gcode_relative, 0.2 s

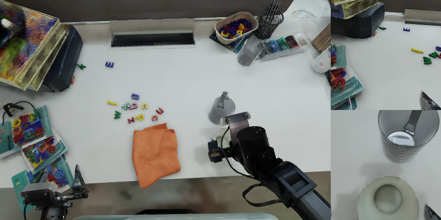R 307 -190 120, 59 11 -80, 18 -98 0, 87. L 241 306 117, 98 3 -20, 3 -100 3, 88. Camera 158 11 755, 37 -3 -93, -6 -100 0

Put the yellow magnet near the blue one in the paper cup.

T1 G91 G1 X12.7 Y24.5 Z1.1 A0.2 B0.1 C-1.2 S87.6
